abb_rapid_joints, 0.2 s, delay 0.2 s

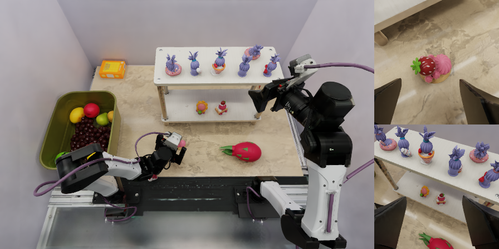R joints 0 52 91 -48 -25 -4, 231 -229 469, 89 44 -14, 44 -90 0, 85. L joints -64 81 16 37 -33 -12, 215 59 57, 81 -43 -40, -49 -87 -6, 86. Camera -167 9 954, 49 -1 -87, -1 -100 1
T_ROB_R: MoveAbsJ [0.3,51.9,91.5,-48.0,-25.3,-3.7], vmax, fine, tool0;
T_ROB_R: g_MoveTo 84.7;
T_ROB_L: MoveAbsJ [-64.0,81.1,16.1,37.3,-33.1,-11.9], vmax, fine, tool0;
T_ROB_L: g_MoveTo 85.5;

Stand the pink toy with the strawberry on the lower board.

T_ROB_R: g_MoveTo 86.0;
T_ROB_L: MoveAbsJ [-60.7,101.7,18.1,61.1,-31.8,-11.5], vmax, fine, tool0;
T_ROB_L: g_MoveTo 86.0;
